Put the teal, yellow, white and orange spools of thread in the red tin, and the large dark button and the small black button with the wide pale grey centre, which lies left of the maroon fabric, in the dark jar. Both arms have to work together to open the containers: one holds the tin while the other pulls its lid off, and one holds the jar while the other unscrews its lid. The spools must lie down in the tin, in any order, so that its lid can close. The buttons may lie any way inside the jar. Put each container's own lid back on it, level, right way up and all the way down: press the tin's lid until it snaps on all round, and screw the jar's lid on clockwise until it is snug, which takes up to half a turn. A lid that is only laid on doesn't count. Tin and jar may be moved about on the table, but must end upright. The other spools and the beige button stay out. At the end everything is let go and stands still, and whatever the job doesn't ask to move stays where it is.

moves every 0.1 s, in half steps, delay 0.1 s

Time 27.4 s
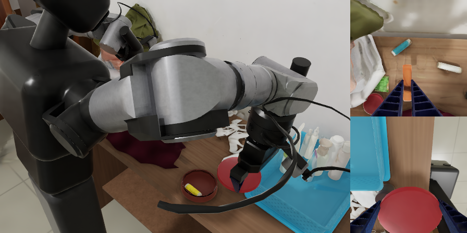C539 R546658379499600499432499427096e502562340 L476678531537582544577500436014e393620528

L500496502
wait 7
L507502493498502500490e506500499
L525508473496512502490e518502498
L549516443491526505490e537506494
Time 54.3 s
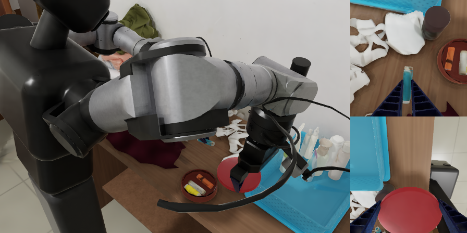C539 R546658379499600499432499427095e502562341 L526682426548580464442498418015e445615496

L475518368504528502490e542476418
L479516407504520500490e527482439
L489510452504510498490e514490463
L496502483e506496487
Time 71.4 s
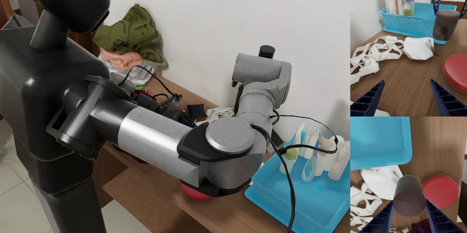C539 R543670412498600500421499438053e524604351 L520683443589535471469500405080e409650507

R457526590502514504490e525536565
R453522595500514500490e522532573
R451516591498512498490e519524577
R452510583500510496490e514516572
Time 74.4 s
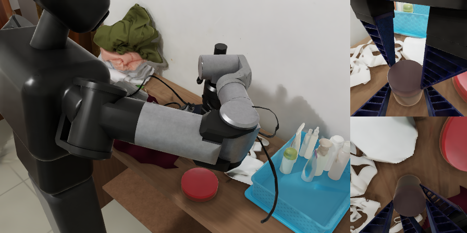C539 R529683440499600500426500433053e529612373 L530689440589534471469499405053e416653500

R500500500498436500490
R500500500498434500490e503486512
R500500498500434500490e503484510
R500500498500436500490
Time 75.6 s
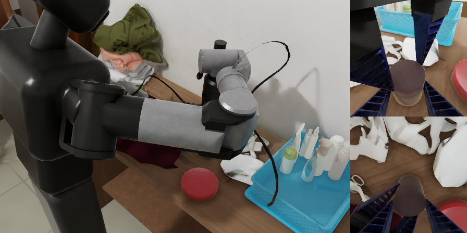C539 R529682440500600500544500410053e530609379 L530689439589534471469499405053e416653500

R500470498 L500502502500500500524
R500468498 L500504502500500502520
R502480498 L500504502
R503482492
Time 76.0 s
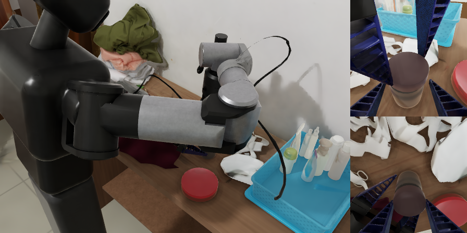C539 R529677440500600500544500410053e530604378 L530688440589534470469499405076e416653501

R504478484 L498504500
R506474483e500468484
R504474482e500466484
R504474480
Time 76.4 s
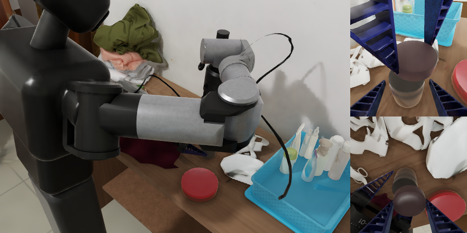C539 R529673438499600500544500410053e530601376 L530689440589534470469499405076e416652501

R502484486
R506474464 L489482505504494515500
R509462441 L479464508507490529500
R514458429 L480442500509492527500
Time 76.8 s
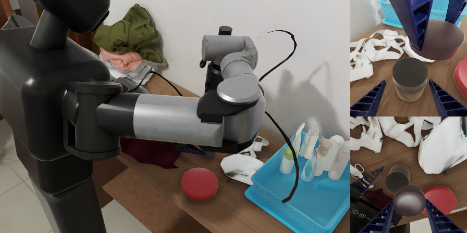C539 R530667430500600500544500410053e529596368 L527687441585546476474497404076e421647503

R510462429 L480444502509492529500
R512460429 L480444502508492531467
R510460429 L482442502509492529467
R510460431 L481446504509490529481
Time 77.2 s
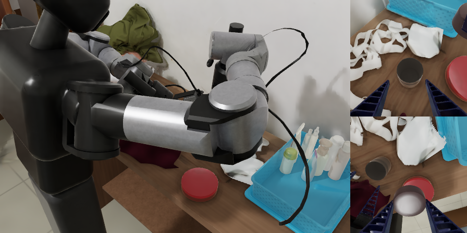C539 R533659416500600500544500410053e524589355 L522678443572567485482498402046e432632504

R510460429 L481446504509490529500
R507476459 L492464501504494515500
R502494486 L504484500
hold
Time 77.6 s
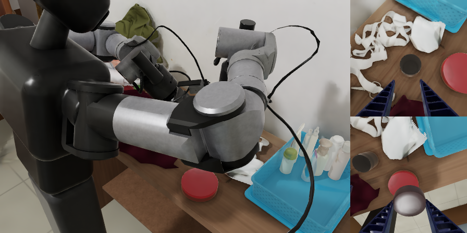C539 R534654407500600500544500410053e520584348 L519671443564576491486500401044e438624503

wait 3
L492528572496476514500e484506516
L450586722491420541500e444520552
L386622821487380559500e409528574
L413576693492428535500e438518545
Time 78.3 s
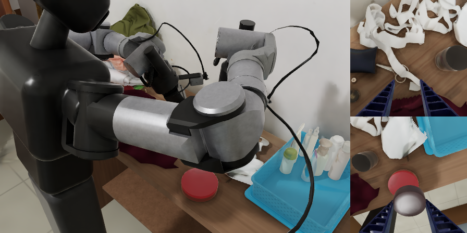C539 R534654407500600500544500410053e520584348 L507686483541590513537497407044e432626509

L434542601495458522500e463510522
L465518544495478511500e485504508
L485510526499490506500
L503498494
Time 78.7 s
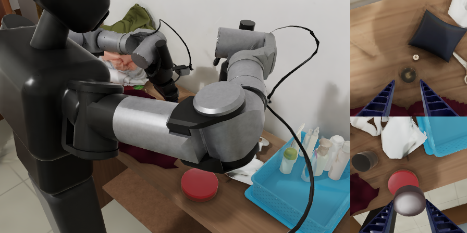C539 R534654407500600500544500410053e520584348 L499691496529594518554500416044e424628514

L502498496
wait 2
L500502498
L500504500
L502508500
L502510500
L500510500e497492506
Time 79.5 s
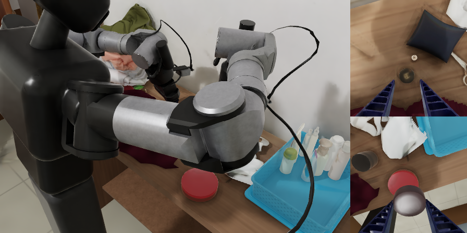C539 R534654407500600500544500410053e520584348 L499692496529594518554500416044e424628514

L500510500e497490506
L500506504
L500506502
L502508502
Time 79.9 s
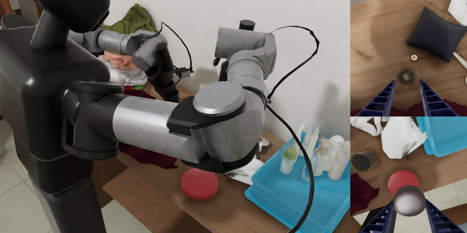C539 R534654407500600500544500410053e520584348 L499694496529594518553500415044e424628514

L500506502
L498508500
L500510500
L500510500
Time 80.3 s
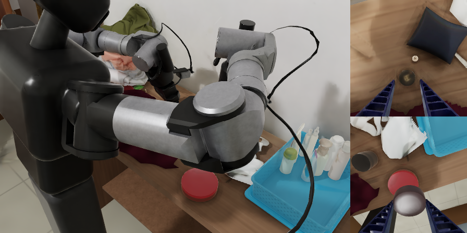C539 R534654407500600500544500410053e520584348 L499695496529594518554500416044e424628514

L498508500
L498508498
L500508498
L500506498
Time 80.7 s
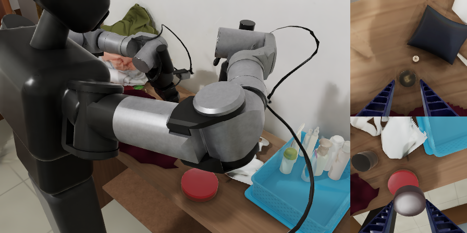C539 R534654407500600500544500410053e520584348 L499696496529594518554500416044e424628514

L500508500
L500510500
L498508500
L498508500
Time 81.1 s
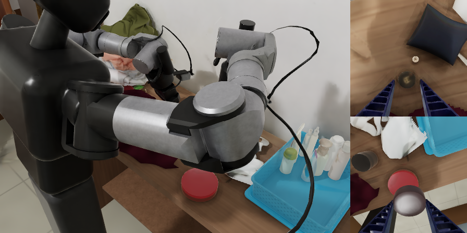C539 R534654407500600500544500410053e520584348 L499697496529594518554500416044e424629514

L500508500
L500508500
L500510498
L500500500
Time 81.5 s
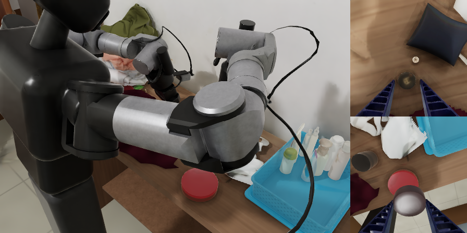C539 R534654407500600500544500410053e520584348 L500697496529594518554499416044e424629514

L500500500
hold
hold
L500502500500500500460
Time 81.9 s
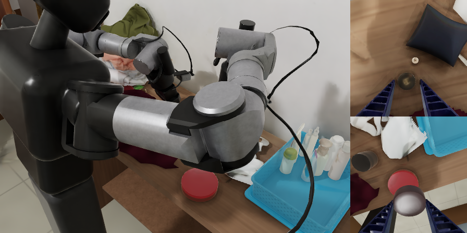C539 R534654407500600500544500410053e520584348 L500697496529594518554499416044e424629514

L500502500500500500460
L500500500500500500472
L500500500500500500472
L500502500500500500472
L498472500
L498442498
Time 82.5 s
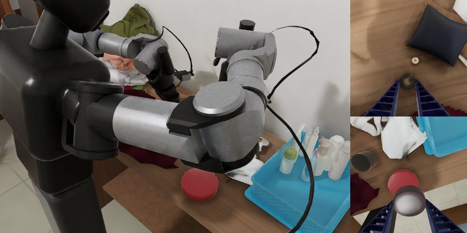C539 R534654407500600500544500410053e520584348 L499696496528594518554500416029e424627514

L498402496
L493386493
L498428498
L502476500e499474508
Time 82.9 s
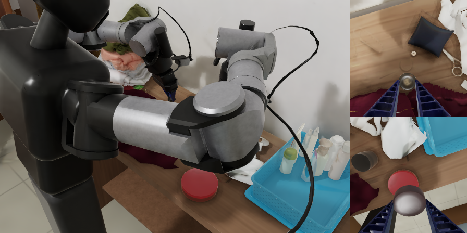C539 R534654407500600500544500410053e520584348 L498678495529594518553499415029e425621516

Le499484506
L504496500
hold
hold
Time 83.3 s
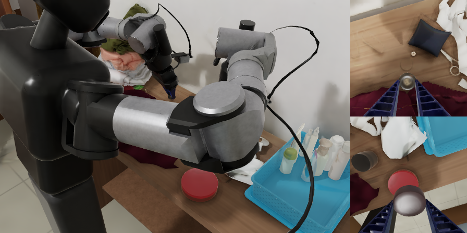C539 R534654407500600500544500410053e520584348 L498678495529594518554500416029e426618516

hold
hold
L507500491500504500490e504496498
L520502464498518500490e517490490
L539504428496536502490e537484476
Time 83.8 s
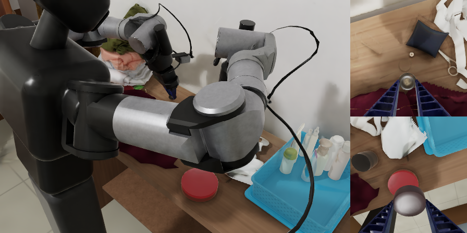C539 R534654407500600500544500410053e520584348 L500678492530594515549499413029e428617514

L552504401494548503490e553476462
L558502384494554503490e562466451
L559500376498558500490e563460441
L556498378500558496490e560458434
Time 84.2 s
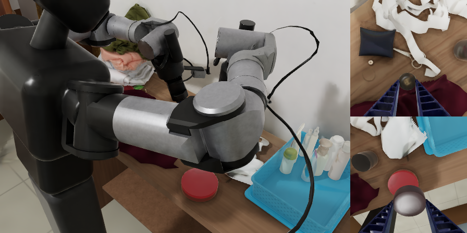C539 R534654407500600500544500410053e520584348 L510678471532595500516495401029e437612507

L553498387503554494490e554458432
L549498405505548493490e546460433
L541496422505540493490e535466440
L533496445505528493490e524476452
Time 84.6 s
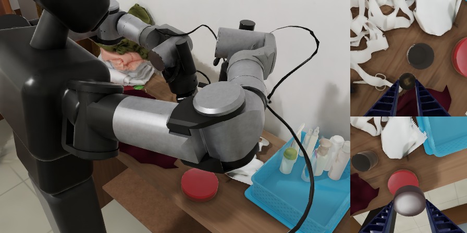C539 R534654407500600500544500410053e520584348 L522678445534593487473497404029e448604494

L520498470505516495490e513486471
L507500491e505494489
hold
hold
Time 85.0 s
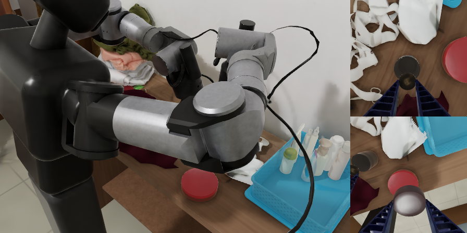C539 R534654407500600500544500410053e520584348 L524677441536593487466500406029e451601488

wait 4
Re502502502 Le500508500
L508508497
Re502500502 L506510497e503518492
L512512497
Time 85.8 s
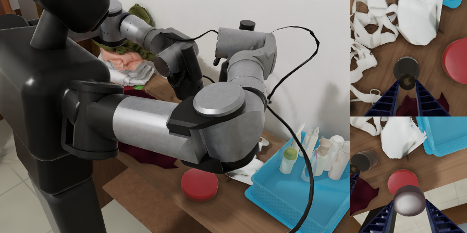C539 R534654406500600499544500410053e520584347 L525678441535593487466500406029e451603487

Re502500502 L508508499e503518490
L508508499
L510516497
L510522497
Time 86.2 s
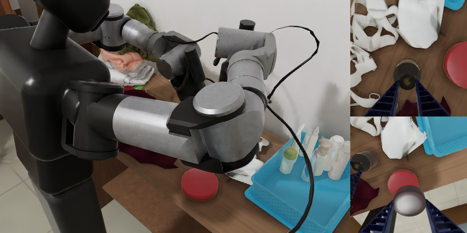C539 R534654407500600500544500410053e520584348 L528680440535593487465500406029e452606485

L508520499
L504512502500498502514
L500504502500498500506
hold
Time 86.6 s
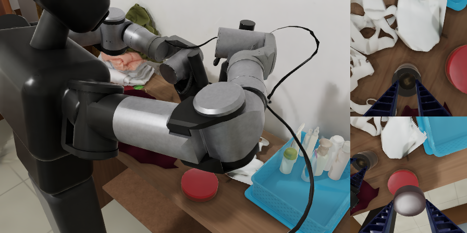C539 R534654407500600500544500410053e520584348 L529683440535593487466500406036e452607484

hold
hold
hold
hold
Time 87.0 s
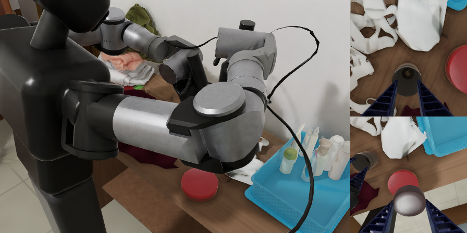C539 R534654407500600500544500410053e520585348 L528683440535593487466500406034e452607484

Re502500502 Le500508500
L496488502
L490478501
L487476505
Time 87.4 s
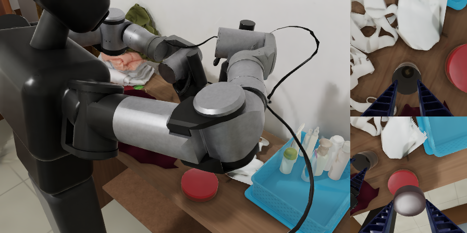C539 R534654407500600500544500410053e520585348 L528682440535593487467500406034e452608485

L485480504
L479474506500502500494
L477466509500502500494e489466525
L487476505e494474513
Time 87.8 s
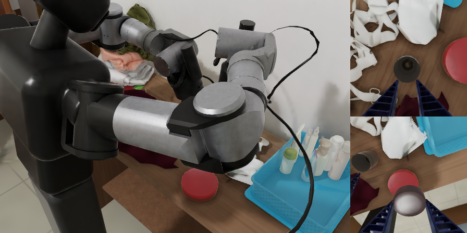C539 R534654407500600500544500410053e520585348 L524677441535593486466499406030e450605489

L498492502
hold
hold
hold
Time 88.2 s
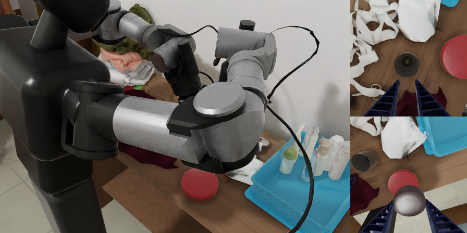C539 R534654407500600500544500410053e520585348 L523675442535593486466499406029e450602490

hold
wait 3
L498500502e498504504
L487500511496500504500e492512519
L473498523489500507500e479524540
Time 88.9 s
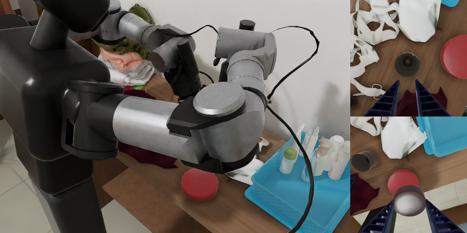C539 R534654407500600500544500410053e520585348 L522675442534593486466498406029e448604493

L461496538485502506500e465536558
L450496551483502504500e450548571
L439496571485500504500e433556577
L429496588488500503500e419560577
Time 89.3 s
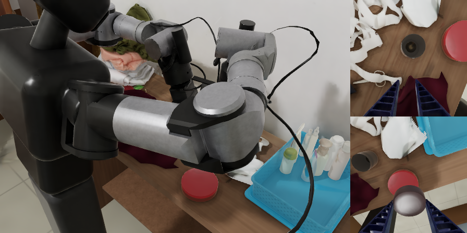C539 R534654407500600500544500410053e520585348 L512674454530592476465487407029e438612506

L419498605492498501500e401562575
L408504618496496500500e387560567
L395508627502496498500e374552558
L382514631510494501500e370542545
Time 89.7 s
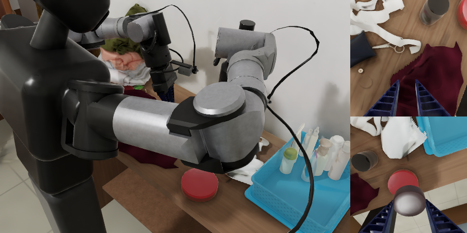C539 R534654407500600500544500410053e520585348 L492674479531592474467485407029e416623519

L375514624518494504500e374530532
L370512614521496507500e379518520
L372508600523498509500e388506511
L383506585523498511500e403498505
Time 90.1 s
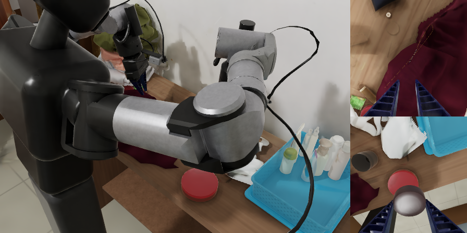C539 R534654407500600500544500410053e520585348 L466677504527596489470498405029e392628525

L400502565521500510500e421492501
L424500546515500508500e442492499
L457498527509500505500e468494498
L482500512e488498499
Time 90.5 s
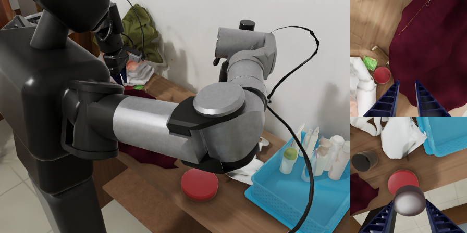C539 R534654407500600500544500410053e520585348 L450677514521598500470507405029e379627525

L496500504
hold
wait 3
L498502502498500500500e494504497
L495510507492502497500e481518490
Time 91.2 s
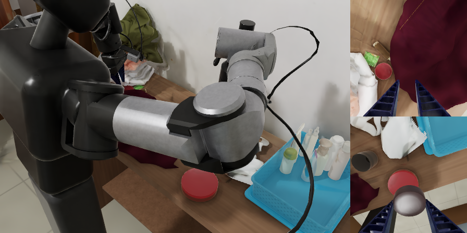C539 R534654407500600500544500410053e520585348 L449677514521598501470507405029e376628524

L486522516487500492500e460532479
L474534529485496490500e441542467
L459540542485494488500e430544458
L442542552489490489500e421540451
